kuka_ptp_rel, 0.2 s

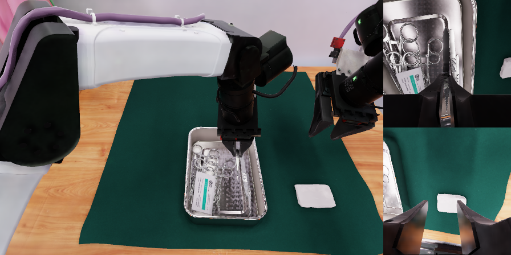R joints 2 81 61 -46 -9 6, 293 -265 126, 38 17 -91, -1 -98 -19, 43. L joints -55 130 114 -57 -7 -47, 280 -96 81, 26 -16 -95, -13 -98 13, 9. Camera -69 -10 494, 71 2 -70, 2 -100 -1

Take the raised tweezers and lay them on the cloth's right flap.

R: PTP_REL {A1 -1.21, A2 6.44, A3 6.73, A4 -0.73, A5 -5.62, A6 0.92}
R: GRIP(30.3)
L: PTP_REL {A1 2.70, A2 -0.66, A3 -2.09, A4 5.16, A5 3.91, A6 -0.21}
L: GRIP(0.0)
